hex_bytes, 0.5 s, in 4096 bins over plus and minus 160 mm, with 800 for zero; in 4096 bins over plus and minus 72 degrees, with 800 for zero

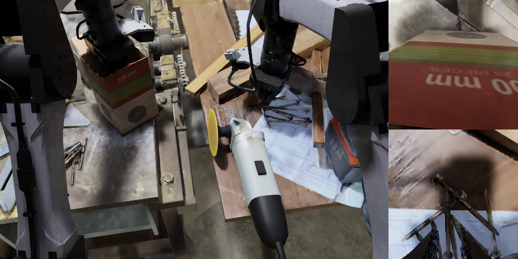R 139 518 527, -1 100 5, 52 -4 85, 22. L -196 452 557, 0 100 5, 65 4 -76, 4. Camera 567, -4 77 64, 100 6 0

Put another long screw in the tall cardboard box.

7F88077FD800800800C337FD7ED8068058027F8FFF
